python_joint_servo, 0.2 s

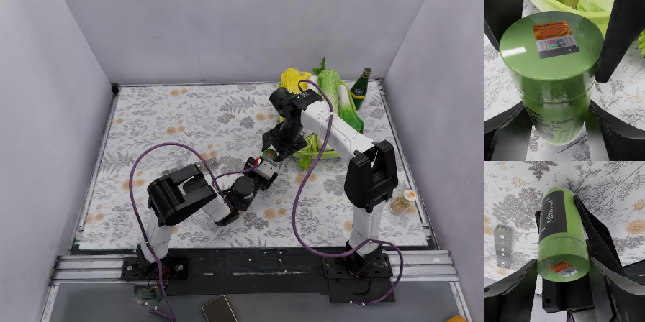R joints 30 110 100 -71 -7 85, 316 -59 138, 7 17 -98, -81 -57 -16, 49. L joints -58 116 38 72 -27 10, 322 -40 66, 87 -49 -9, -50 -84 -23, 49. Camera -188 20 950, 51 2 -86, -1 -100 -2
right.servo_j([0.517, 1.923, 1.741, -1.237, -0.122, 1.486])
right.gripper.move(0.049)
left.servo_j([-1.005, 2.024, 0.663, 1.261, -0.472, 0.183])
left.gripper.move(0.049)

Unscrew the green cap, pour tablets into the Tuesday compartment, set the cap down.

right.servo_j([0.530, 1.981, 1.855, -1.294, -0.121, 1.093])
right.gripper.move(0.005)
left.servo_j([-0.961, 1.981, 0.636, 1.234, -0.298, 0.186])
left.gripper.move(0.006)
